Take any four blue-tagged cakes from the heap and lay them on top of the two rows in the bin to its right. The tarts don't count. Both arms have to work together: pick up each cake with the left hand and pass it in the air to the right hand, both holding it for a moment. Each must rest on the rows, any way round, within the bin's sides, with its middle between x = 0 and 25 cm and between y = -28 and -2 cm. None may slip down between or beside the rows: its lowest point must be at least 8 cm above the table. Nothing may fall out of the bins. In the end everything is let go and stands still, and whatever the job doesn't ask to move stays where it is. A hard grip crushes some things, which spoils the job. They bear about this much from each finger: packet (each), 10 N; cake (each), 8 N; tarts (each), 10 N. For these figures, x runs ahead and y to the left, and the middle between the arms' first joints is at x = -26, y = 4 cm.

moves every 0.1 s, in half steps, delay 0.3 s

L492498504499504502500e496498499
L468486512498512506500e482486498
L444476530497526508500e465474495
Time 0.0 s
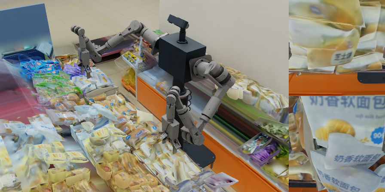C534 R396765698498600500444499583083e413743734 L533782535502600503446499584082e566760534

L421468550493540510500e450462495
L408462569492552512500e437450497
L406458586491560511500e430440501
L412456602489566509500e423430504
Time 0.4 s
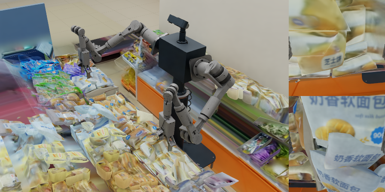C534 R396765698498600500444499583082e413743735 L523779542499600501464499593082e560756534

L424460613488570507500e420420509
L442468615486570503500e422412513
L463476610483566496500e424406516
L482486599481562492500e430400523
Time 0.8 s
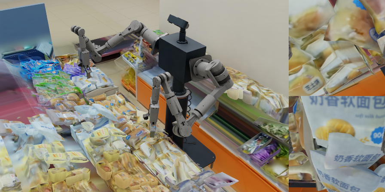C534 R396765698498600500444499583082e413743735 L506772564492600497514504599082e546743535

L496496584482558491500e437402525
L510504564482550488500e448404528
L518508546481542485500e454406529
L520508528481534485500e464414529
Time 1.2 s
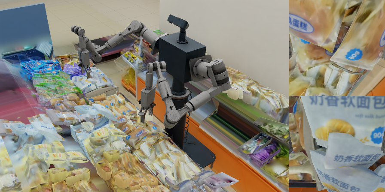C534 R396765698498600500444499583082e413743735 L502770587496599489560511579082e532725540

L518506517484524487500e472424527
L514504507488516489500e480438523
L509502501490510493500e487454516
L501500498494506498500e493470510
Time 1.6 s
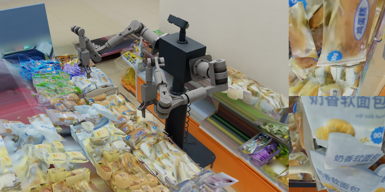C534 R396765698498600500444499583082e413743735 L508773595504597478581510558082e524709545

L494496498e499486502
L494494498
L493494500
L493496500
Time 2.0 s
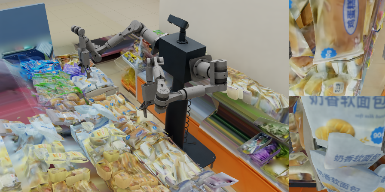C534 R396765698498600500444499583082e413743735 L511774595507596473584509553082e521702548

L493496500
L493494500
L496496499
hold
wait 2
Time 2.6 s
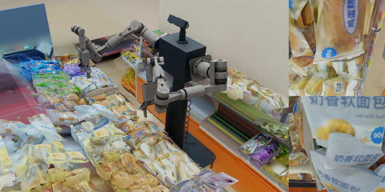C534 R396765698498600500444499583082e413743735 L510774595507596473585509553082e521702548

R498500499e499500502
R496500492498494503500e497498505
R489500483496486507500e494494508
R485498476496480509500e491490513
R485498468495476511500e489486519
R488500461492470512500e487484523
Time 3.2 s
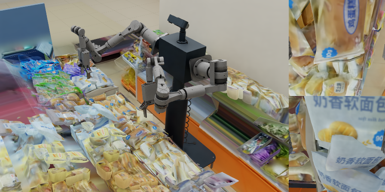C534 R396765696496600497440500580082e413742736 L510774595507596473585509553082e521702548

R494500455491464511500e487482527
R505502450492460509500e484478530
R518506447490458508500e484474535
R536508447489456502500e483474539
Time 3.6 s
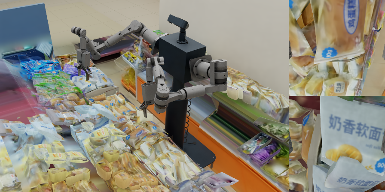C534 R393765687490599489423499564082e410739740 L510774595507596473585509553082e521702548

R552510448488456497500e484470542
R569514455487458491500e484468545
R587516464487460487500e486466546
R602516474489462481500e488462547
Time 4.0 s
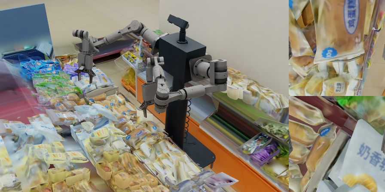C534 R401767674494597477407502535082e407734748 L510774595507596473585509553082e521702548

R611514485489466473500e487458549
R617506494488474468500e490458551
R616498503490480464500e493456550
R613490508491488460500e494454549
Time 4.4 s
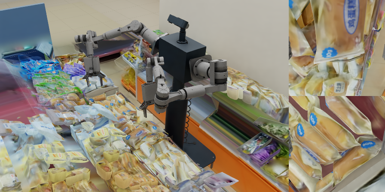C534 R423770667516593468402519506082e404726757 L510774595507596473585509553082e521702548

R603478509493498457500e495454550
R588470509495504458500e498452547
R571466502495512458500e500452546
R551464496497520457500e503452545
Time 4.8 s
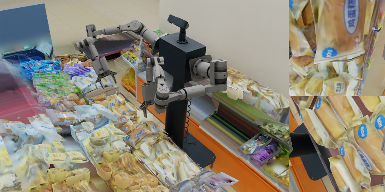C534 R448767668546581463412548494082e403717768 L510774595507596473585509553082e521702548

R530464491500526461500e505454542
R509468487502530465500e508456539
R489474483505534467500e508456534
R473484479506536470500e509458533
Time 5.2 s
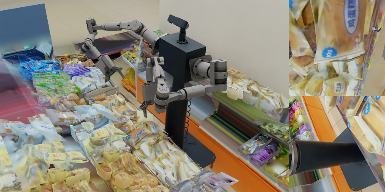C534 R461758666563562453431573502082e403708777 L510774595507596473585509553082e521702548

R462492482506536477500e509462530
R454498486506534480500e510466528
R452502492507532483500e510470524
R455510496508528488500e508474520
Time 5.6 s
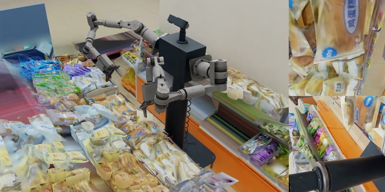C534 R456753661561549438451585520082e405699784 L510774595507596473585509553082e521702548

R458510498507522490500e507480514
R469508499504516493500e505486511
R483506501502510497500e503492507
R492504502e502496504
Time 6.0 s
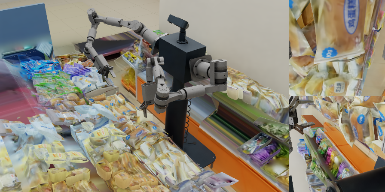C534 R447754660553546429466588532082e407694788 L510774595507596473585509553082e521702548

hold
hold
hold
hold
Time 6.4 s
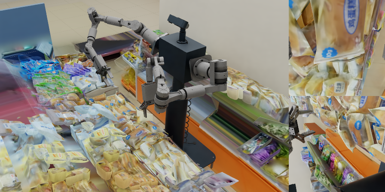C534 R445755660550546427469589534082e407693789 L510774595507596473585509553082e521703548

L502518494499500504500e504524493
L506554484499498516500e517576482
L512574486503496524500e531612475
L517560497507496519500e532596481
L513528502503498507500e517544492
L504506501
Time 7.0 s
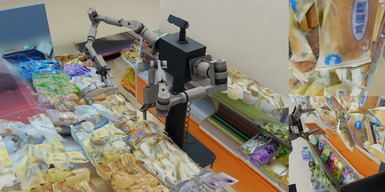C534 R445755660550546427469589534082e407693789 L510782592495596473582519555082e523711546

hold
hold
hold
L500504500501500498491
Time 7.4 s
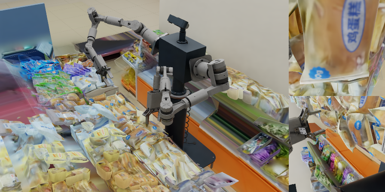C534 R445755660550546427469589534082e407693789 L512786593493596474581521555082e527720544

L499508497501500498491
L499508497500500500493
L499508497
L501508496500500500510e509528501
L502508497501500498509e509532501
L502512501501500498508
